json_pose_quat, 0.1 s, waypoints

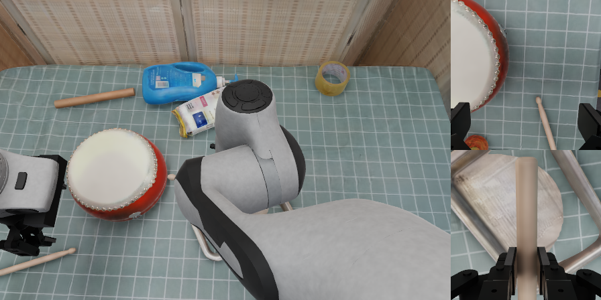R 428 -67 172, -8 2 -100, -98 15 8, 16. L 332 248 319, 2 -3 -100, -100 0 -2, 85. Camera 214 -44 869, 40 0 -92, 1 -100 0
{"right": {"position": [0.428, -0.067, 0.172], "rotation": [0.026, 0.650, -0.759, -0.033], "gripper": 0.016}, "left": {"position": [0.332, 0.248, 0.319], "rotation": [0.005, 0.707, -0.707, 0.016], "gripper": 0.085}}

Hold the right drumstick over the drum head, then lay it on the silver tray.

{"right": {"position": [0.396, -0.117, 0.073], "rotation": [0.017, 0.660, -0.751, -0.020], "gripper": 0.000}}
